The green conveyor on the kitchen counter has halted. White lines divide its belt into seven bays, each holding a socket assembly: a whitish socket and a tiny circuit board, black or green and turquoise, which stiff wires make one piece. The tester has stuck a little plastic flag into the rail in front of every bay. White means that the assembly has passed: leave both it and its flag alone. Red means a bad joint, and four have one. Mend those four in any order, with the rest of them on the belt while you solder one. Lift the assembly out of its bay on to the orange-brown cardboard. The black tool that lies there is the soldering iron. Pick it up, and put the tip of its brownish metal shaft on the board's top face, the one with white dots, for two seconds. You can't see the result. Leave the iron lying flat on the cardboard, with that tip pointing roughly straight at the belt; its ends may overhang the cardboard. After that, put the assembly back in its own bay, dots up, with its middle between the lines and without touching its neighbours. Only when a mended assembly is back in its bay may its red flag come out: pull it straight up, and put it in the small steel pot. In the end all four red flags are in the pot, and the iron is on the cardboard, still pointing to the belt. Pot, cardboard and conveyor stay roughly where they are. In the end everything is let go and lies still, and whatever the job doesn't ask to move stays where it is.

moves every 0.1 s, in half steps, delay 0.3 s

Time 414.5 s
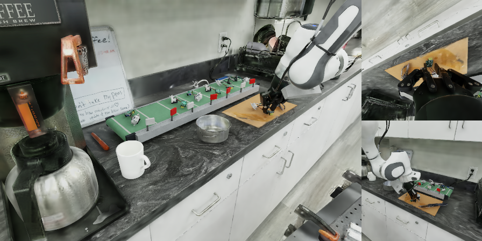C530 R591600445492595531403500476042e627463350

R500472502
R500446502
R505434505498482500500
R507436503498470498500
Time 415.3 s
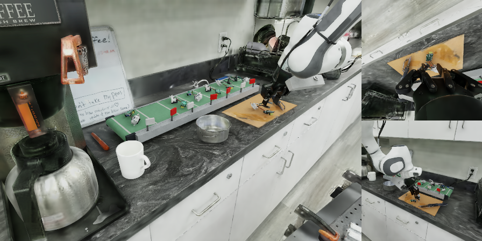C530 R592591447489594531406500467047e629460344

R505486521494428499500
R501492522496438501500
R502494530496420501500
R505500536496404501500
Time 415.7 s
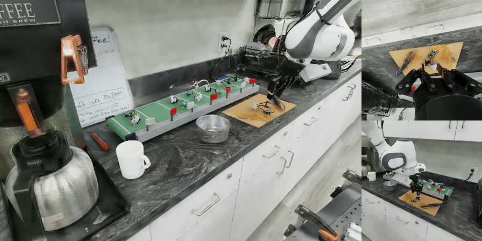C530 R596586448482595525421501439047e632459341

R506506542494388499500
R508510551494380501500
R506512556494378501500
R506516558496376501500
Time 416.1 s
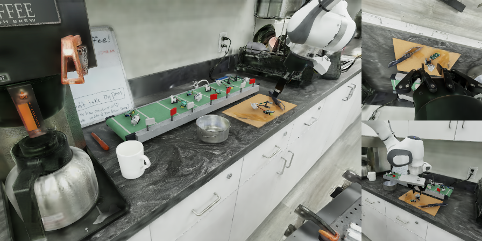C530 R599584450477596515451502413047e633460343

R511518559498374500500
R513520559498374500500
R513520559498374500500
R515522560498374500500
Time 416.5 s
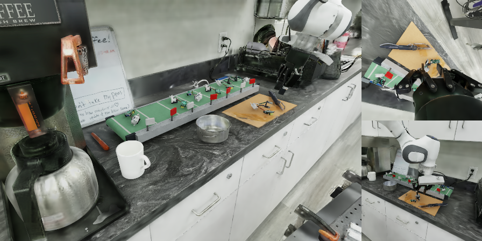C530 R603583455475597498510500400047e634464352

R515524562498374500500
R517526564498374500500
R517528564498388502500
R517530562499402504500
